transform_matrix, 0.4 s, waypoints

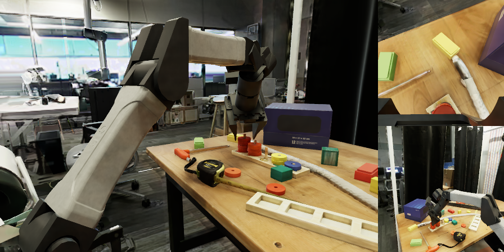R 523 159 58, 39 52 -76, 83 -55 5, 49. Camera 14 -326 234, 54 82 -20, 83 -55 -2
matrix: 0.396 0.831 0.391 0.523 0.651 -0.554 0.519 0.159 0.648 0.049 -0.760 0.058; gripper: 0.049

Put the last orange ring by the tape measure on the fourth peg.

matrix: 0.367 0.828 0.424 0.518 0.648 -0.555 0.523 0.158 0.668 0.082 -0.740 0.084
